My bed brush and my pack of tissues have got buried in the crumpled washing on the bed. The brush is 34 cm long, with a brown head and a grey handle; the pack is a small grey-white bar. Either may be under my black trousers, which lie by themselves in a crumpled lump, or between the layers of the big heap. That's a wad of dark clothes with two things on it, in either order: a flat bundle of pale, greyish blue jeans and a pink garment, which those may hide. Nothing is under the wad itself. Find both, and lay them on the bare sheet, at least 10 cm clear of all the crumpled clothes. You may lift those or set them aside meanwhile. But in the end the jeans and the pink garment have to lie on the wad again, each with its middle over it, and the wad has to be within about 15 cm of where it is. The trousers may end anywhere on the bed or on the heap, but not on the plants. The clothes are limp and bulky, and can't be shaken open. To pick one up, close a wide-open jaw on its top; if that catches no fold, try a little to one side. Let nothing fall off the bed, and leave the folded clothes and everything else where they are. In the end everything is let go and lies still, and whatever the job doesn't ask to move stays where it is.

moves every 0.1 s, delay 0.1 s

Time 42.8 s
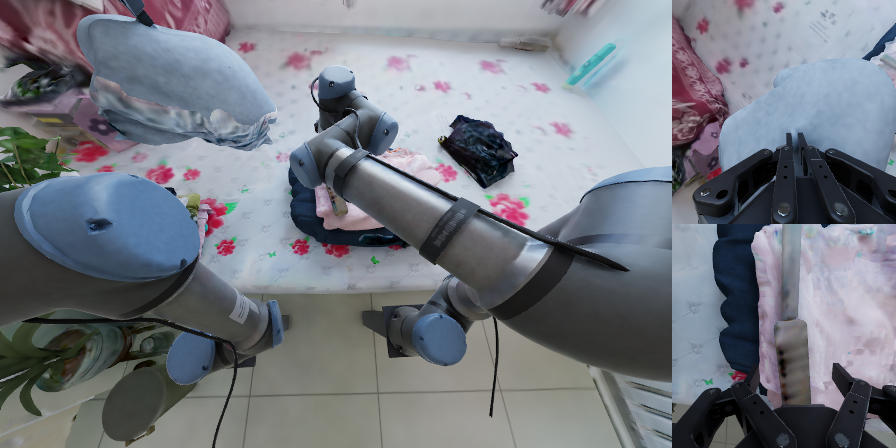C567 R503639352500600499598500521088 L399555392496593537577527442009

hold
hold
hold
hold
hold
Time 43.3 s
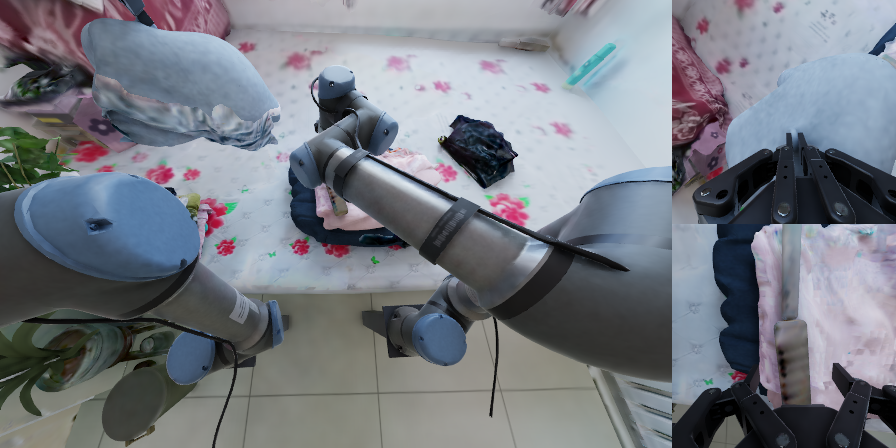C567 R503639352500600499598500521088 L399555392496593537577527442009

hold
hold
hold
hold
hold
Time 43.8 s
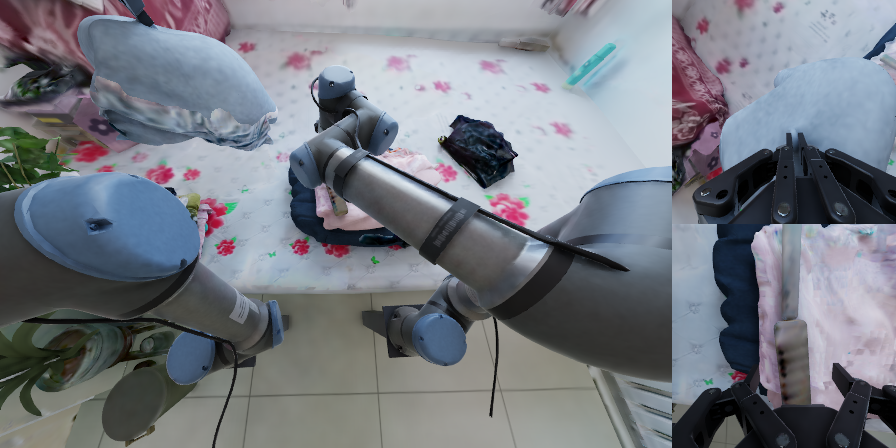C567 R503639352500600499598500521088 L399555392496593537577527442009

hold
hold
hold
hold
hold
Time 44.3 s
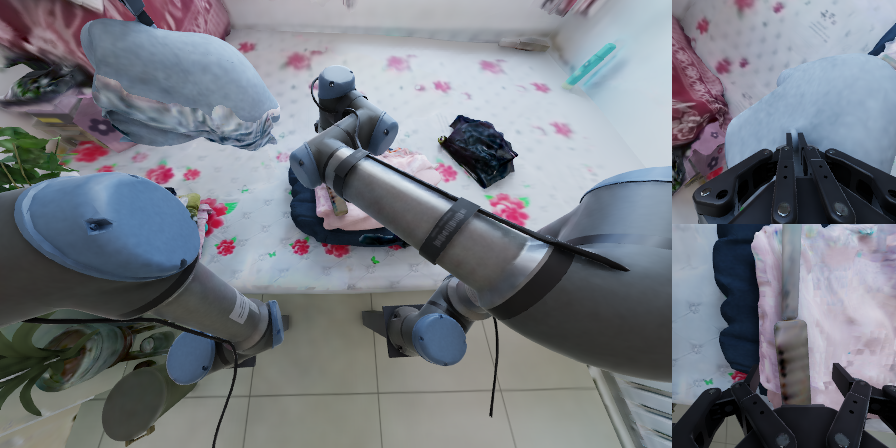C567 R503639352500600499598500521088 L399555392496593537577527442009

hold
hold
hold
hold
hold
